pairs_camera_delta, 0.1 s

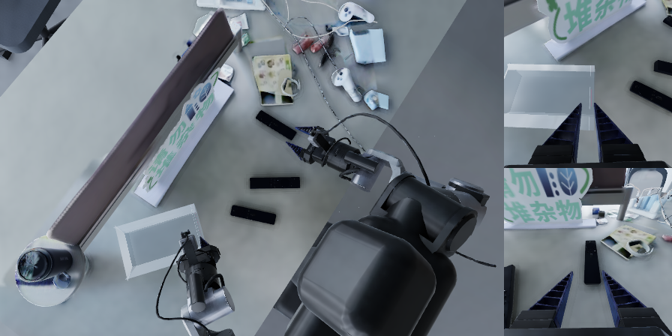R 139 -110 1247, -78 -42 46, 53 -83 16, 59. L -173 226 1145, -23 -48 85, 94 -33 7, 25. Camera 1249, 0 -19 -98

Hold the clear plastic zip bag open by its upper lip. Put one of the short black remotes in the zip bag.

R: position x=+1 y=-9 z=+15 rotation rx=+0.6 ry=-0.8 rz=+1.3 grip=-1 | L: position x=-6 y=-10 z=+14 rotation rx=-1.6 ry=+1.6 rz=+2.9 grip=-1
